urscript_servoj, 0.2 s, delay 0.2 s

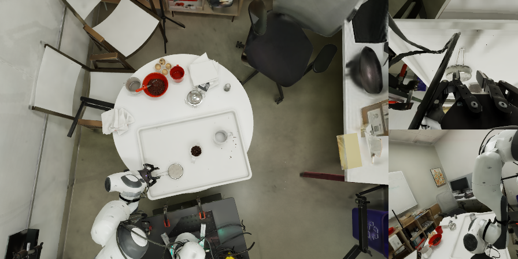R joints 50 36 -24 -133 -31 143 149, 420 77 68, -1 -60 -80, 100 -2 0, 42. Camera 419 -137 1506, 14 -4 -99, -23 -97 0
servoj([0.8763, 0.6308, -0.4214, -2.3166, -0.5473, 2.4976, 2.5995])
rq_move(133)

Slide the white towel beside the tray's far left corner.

servoj([0.8204, 0.3799, -0.4217, -2.3752, -0.6943, 2.6338, 2.0070])
rq_move(104)
